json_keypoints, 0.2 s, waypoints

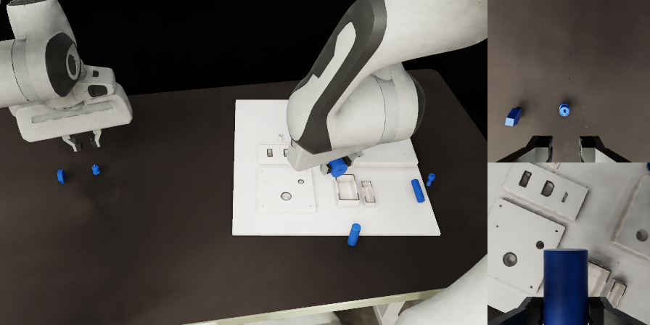R 442 -223 96, 1 1 -100, 31 -95 -1, 32. L 556 245 86, -13 -7 -99, 12 -99 5, 21. Camera -107 5 716, 68 -7 -73, -10 -99 0
{"right": {"points": [440.9, -223.8, 216.2, 433.6, -198.0, 96.3, 449.7, -247.6, 96.1]}, "left": {"points": [570.5, 253.7, 204.3, 558.0, 225.1, 86.7, 553.1, 265.5, 84.5]}}

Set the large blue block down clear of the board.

{"right": {"points": [456.9, -164.5, 216.2, 448.4, -145.5, 96.2, 467.1, -182.8, 96.2]}, "left": {"points": [579.8, 245.7, 230.9, 564.2, 193.3, 118.8, 542.8, 257.5, 112.4]}}
